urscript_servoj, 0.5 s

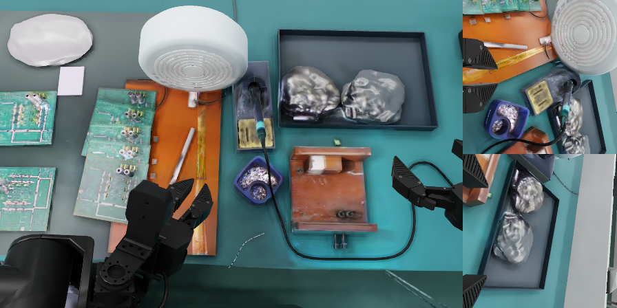R joints 5 -15 -20 -139 11 74 49, 476 -333 120, 77 23 -60, 28 -96 -1, 108. L joints -99 53 -129 -141 105 -4 61, 398 57 106, 64 -26 -72, -37 -93 0, 19. Camera 273 -3 753, 28 0 -96, 1 -100 1
servoj([0.0882, -0.2536, -0.3551, -2.4312, 0.1850, 1.2984, 0.8490]) # right
rq_move(0) # right
servoj([-1.7327, 0.9319, -2.2589, -2.4590, 1.8260, -0.0764, 1.0577]) # left
rq_move(209) # left

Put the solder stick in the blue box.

servoj([-1.5786, 0.9097, -2.1879, -2.4513, 1.7128, -0.0507, 1.0880]) # left
rq_move(208) # left
